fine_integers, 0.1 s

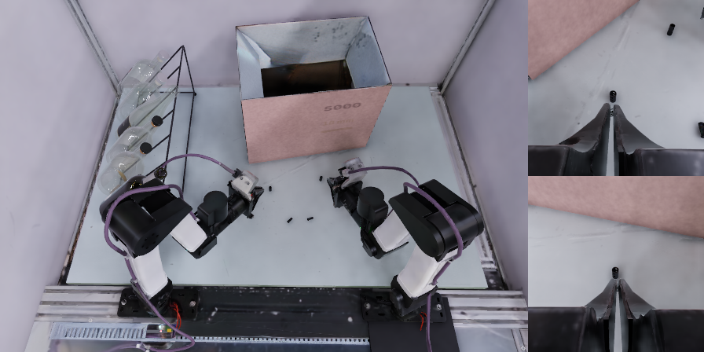R 332 -147 63, 89 42 -17, 43 -90 0, 3. L 300 54 62, 76 -63 -17, -64 -77 0, 3. Camera -183 9 954, 51 3 -86, 2 -100 -3
33192,-14655,6251,-21526,-4808,-18104,331,29991,5373,6180,19893,-7169,16740,348

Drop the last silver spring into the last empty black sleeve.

33204,-14650,6264,-21522,-4807,-18109,140,30017,5348,6172,19901,-7173,16731,60
